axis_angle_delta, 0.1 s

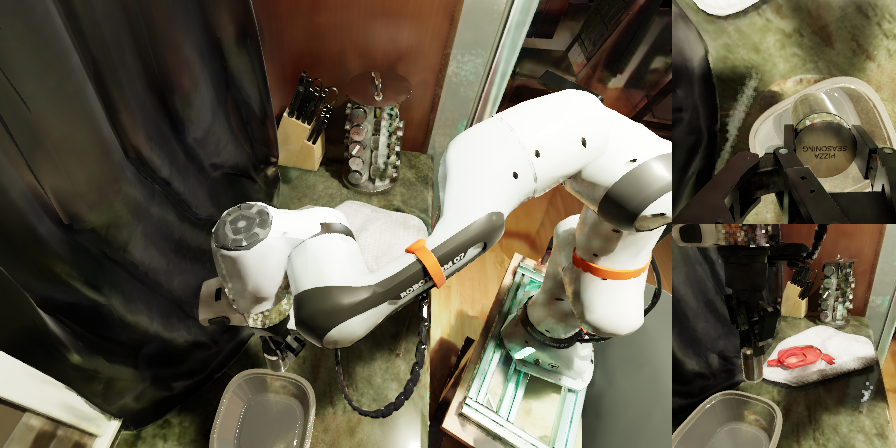R 439 446 216, 1 3 -100, -100 7 0, 44. Camera 207 598 880, 35 -53 -78, -84 -55 0

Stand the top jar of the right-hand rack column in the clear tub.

position: 0.8 6.7 -1.7; rotation: -0.81 0.16 -0.56 2.2; gripper: 0.4
